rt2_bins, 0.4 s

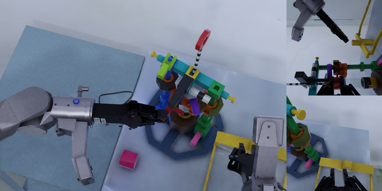R 430 -153 136, 71 13 -69, 18 -98 0, 17. L 433 30 179, 23 -97 0, -2 -1 -100, 12. Camera 104 -29 1031, 39 12 -91, 29 -96 0

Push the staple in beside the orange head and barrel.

0 135 111 120 129 123 99 190 128 128 128 128 128 128 255
